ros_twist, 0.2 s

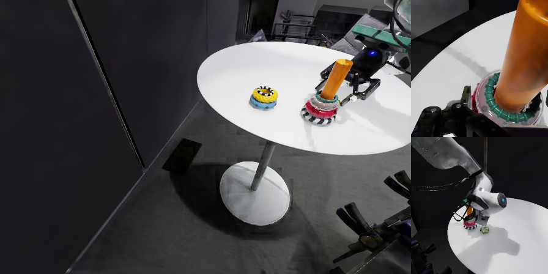R 542 -12 80, 0 77 -64, 100 0 -1, 88. Camera 272 544 403, 63 -30 -72, -43 -90 0

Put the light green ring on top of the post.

twist: {linear: {x: 0.000, y: 0.000, z: 0.000}, angular: {x: 0.00, y: 0.00, z: 0.00}}
gripper: {position: 0.088}
